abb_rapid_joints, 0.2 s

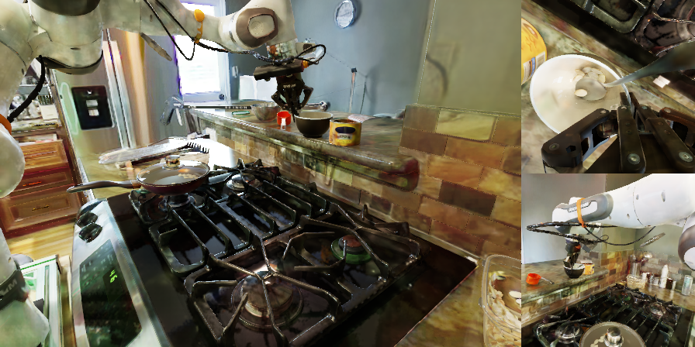R joints -128 -46 116 -75 40 113 -40, 758 123 227, 24 -5 -97, -50 85 -17, 6. Camera 177 -539 384, 52 77 -36, 83 -56 -2
MoveAbsJ [-127.8,-46.2,116.4,-75.0,39.9,112.9,-39.8], vmax, fine, tool0;
g_MoveTo 5.8;

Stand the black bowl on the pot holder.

MoveAbsJ [-128.4,-46.1,116.2,-73.3,39.2,111.4,-39.3], vmax, fine, tool0;
g_MoveTo 0.0;
